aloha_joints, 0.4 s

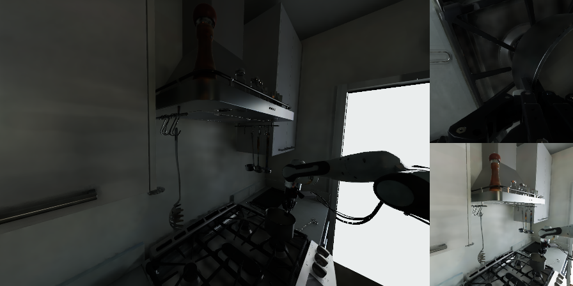R joints -15 14 -3 -100 14 111 -26, 603 -136 167, 0 21 -98, -5 98 21, 7. Camera 94 637 677, 89 -45 -9, -45 -89 2
[-0.253, 0.252, -0.052, -1.748, 0.236, 1.946, -0.453, 0.08]

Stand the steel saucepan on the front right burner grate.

[-0.257, 0.298, -0.051, -1.730, 0.240, 1.960, -0.477, 0.00]
